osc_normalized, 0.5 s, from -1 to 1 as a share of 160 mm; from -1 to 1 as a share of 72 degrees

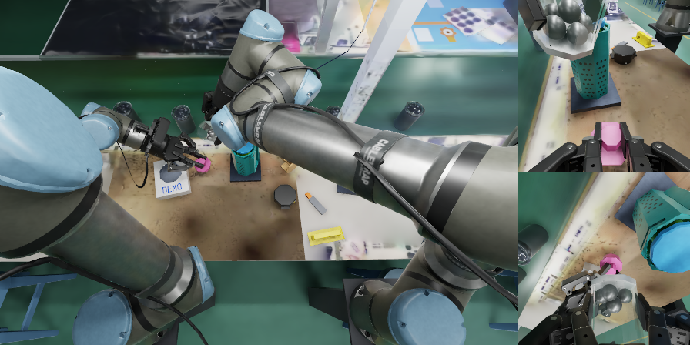R 447 139 184, -20 44 -87, -80 -59 -11, 53. L 420 195 70, -14 -82 -56, -99 17 0, 25. Camera 72 7 749, 41 1 -91, 0 -100 -1

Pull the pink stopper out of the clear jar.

[-0.055, -0.196, 0.283, 0.027, -0.151, 0.570, 0.71, -0.001, -0.009, -0.111, 0.009, 0.000, -0.002, 0.90]
